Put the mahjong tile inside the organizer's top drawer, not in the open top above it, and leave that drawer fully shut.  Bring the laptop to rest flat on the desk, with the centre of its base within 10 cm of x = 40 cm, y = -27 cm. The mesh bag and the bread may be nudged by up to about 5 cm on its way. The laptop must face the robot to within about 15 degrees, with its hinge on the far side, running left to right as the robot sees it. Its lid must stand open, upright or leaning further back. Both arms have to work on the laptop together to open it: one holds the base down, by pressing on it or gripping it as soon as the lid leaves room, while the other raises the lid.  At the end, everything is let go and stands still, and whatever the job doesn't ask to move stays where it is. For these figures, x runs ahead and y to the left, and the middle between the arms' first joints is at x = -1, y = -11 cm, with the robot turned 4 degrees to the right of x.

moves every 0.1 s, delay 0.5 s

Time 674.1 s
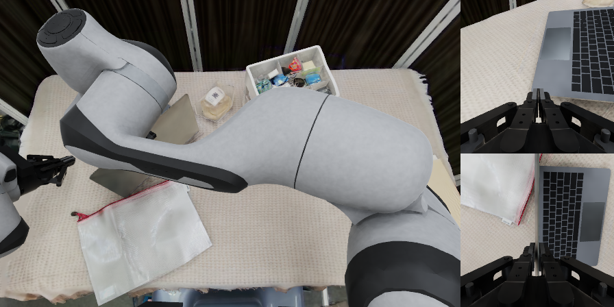C571 R450648312503600498428503569006e547573247 L385683310539570559583500445001e402549214

hold
hold
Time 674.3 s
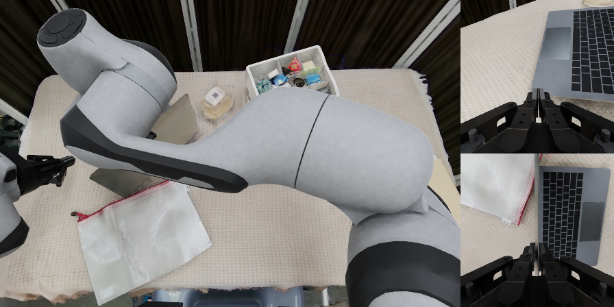C571 R450647312502600498428503569006e547573247 L385683309539570559583500445001e402549214

R501499496500504500494 L500492494497504503540
R503499491500509500494 L501484488494508506540
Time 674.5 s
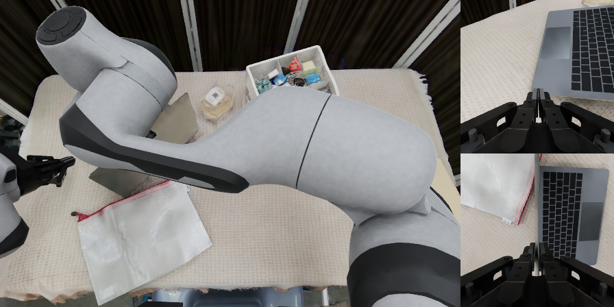C571 R450646313502600498428503569006e548572247 L385683309539570559583500445001e402549214

R505500483500517500494 L501469478489514510540
R507501478499521499494 L502463472487518513540
R506501477499524500494 L500460469485518515540
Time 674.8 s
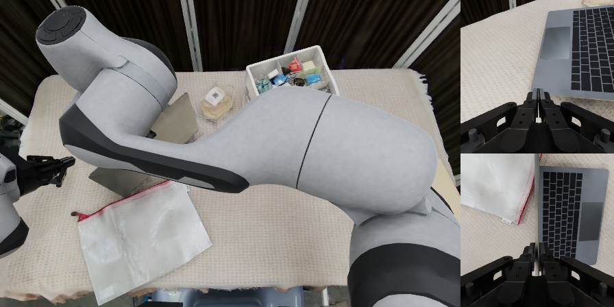C571 R450646313502600498428503569006e548572247 L385683309539570559583500445001e402549213

R505500477500526500494 L500461470485518514540
R506501480500527500494 L501470477488514511540
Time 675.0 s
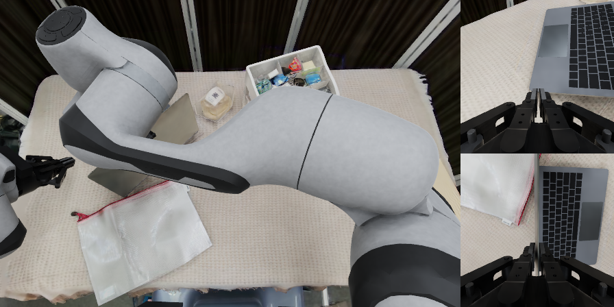C571 R449646311501600498432502574006e549571246 L385680307539574554580501440012e406547212

R508501483500526499494 L499478483492510508539
R509501489499526499494 L499492493497505504531
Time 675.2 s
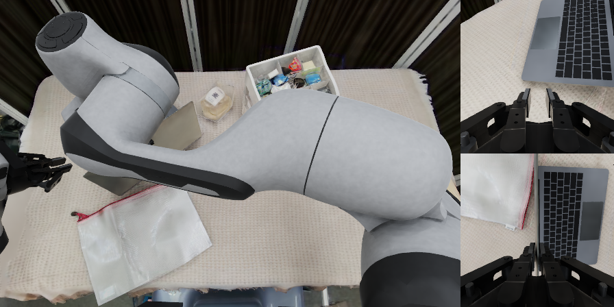C571 R451646307501600498444502583006e550568244 L385673301538582542571503429029e415542208

R511501492499526499494 L500499498499501501522
R512501495500525500494e502485484 L500501502500500500514
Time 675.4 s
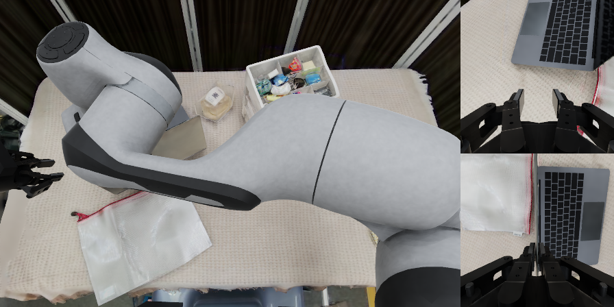C571 R451646303500600498461502592006e552565242 L386664295534590528560502420046e424539203

R513501496500524500494e501484483 L500501502500500500505
R514501496500524499494 L500500503
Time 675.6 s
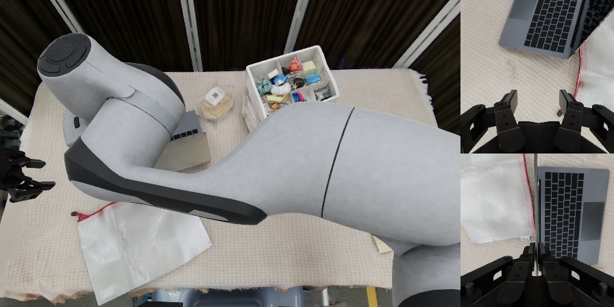C571 R452646299500600498479502598006e554561239 L385659291530593520554501416063e429537200

R514501496499523499494 L500500503
R513501495500523500494 L500500503
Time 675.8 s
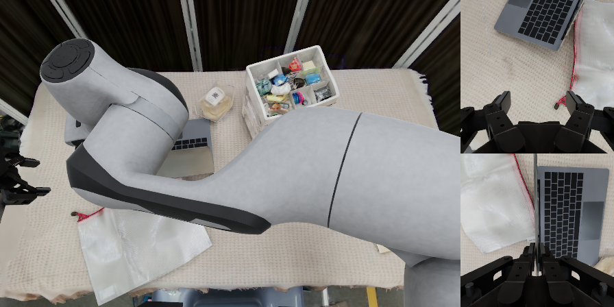C571 R454646297500600497498503600006e554559237 L385658290529594518553500415079e430537199

R514501493500523500494
R514501489500523499494
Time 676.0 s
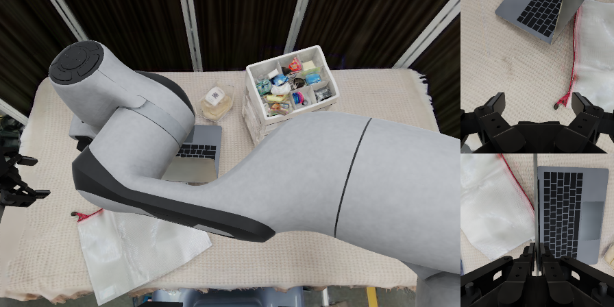C571 R456646297499600498511503599006e555557235 L385659290529594518553500415085e430537199

R512500487499522500494
R511500485499521500494
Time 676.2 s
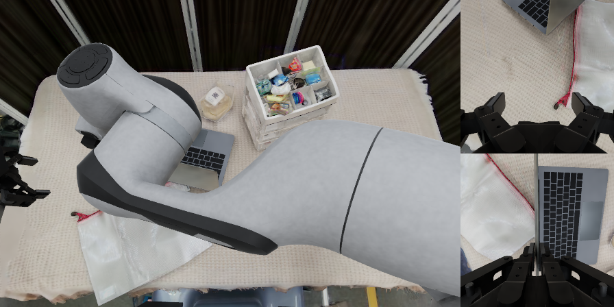C571 R459646296499600498532503595006e555553231 L386658290529594518553500415085e430537200

R512500483499520500494
R511500480500520499494
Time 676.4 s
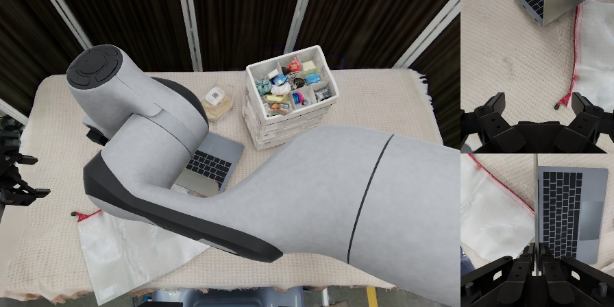C571 R461646295498600498547502588006e556551228 L385659291529594518553500415085e429537200

R510500479500520500494
R511500479500519500494
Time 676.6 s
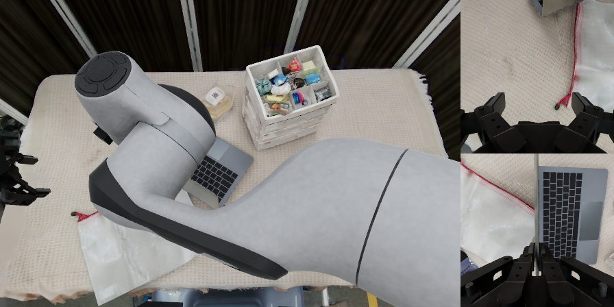C571 R464646293498600498561502579006e556548224 L386659291529594518553500415085e429537200

R511500480499519500494
R512499482499520500494
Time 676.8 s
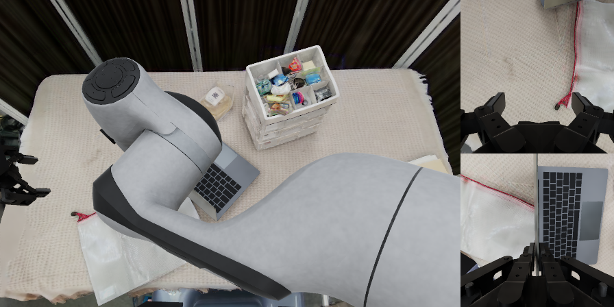C571 R466646290498600498572503570006e556546219 L385659291529594518553500415085e429537200

R512499482499520500494
R514499485500520500494
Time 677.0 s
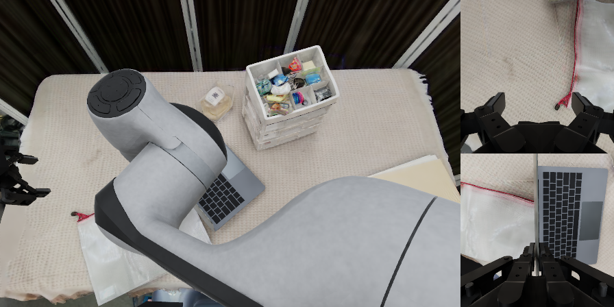C571 R468646286498600499581502559006e555543213 L386659291529594518553500415085e429537200

R515499487500521500494
R519499493500522500494
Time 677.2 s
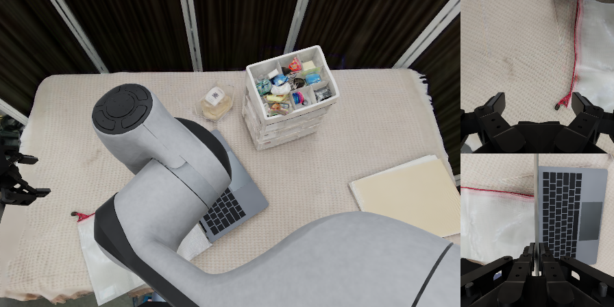C571 R470646283498600499586502550006e554540207 L386659291529594518553500415085e429537200

R522499497499523501494
R525499502499524501494
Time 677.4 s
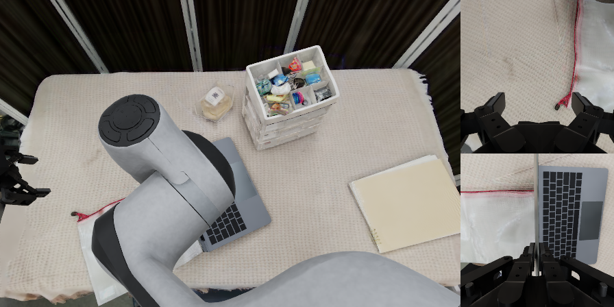C571 R473646279497600499594503534006e549538197 L386659291529594518553500415085e429537200

R527498504499525500494
R530498509500526500494
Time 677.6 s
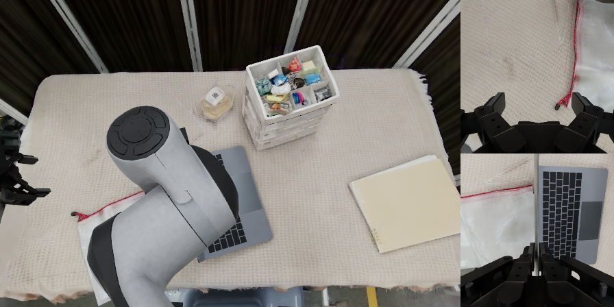C571 R475646276498600500597502523006e546538190 L386659291529594518553500415085e429537200

R531498511499527500494e501500496
R533498516499528501494e503499502
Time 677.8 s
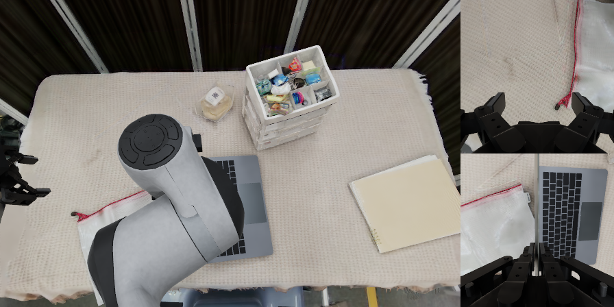C571 R480646275498600500600502503006e542538182 L386659291529594518553500415085e429537200

R534498518499528500494
R532501522499529499494
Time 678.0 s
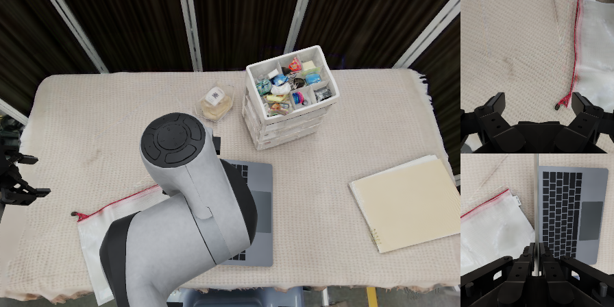C571 R486646277497600501599503485006e540538178 L385659291529594518553500415085e429537200

R531504524497530497494
R530506527496530497494
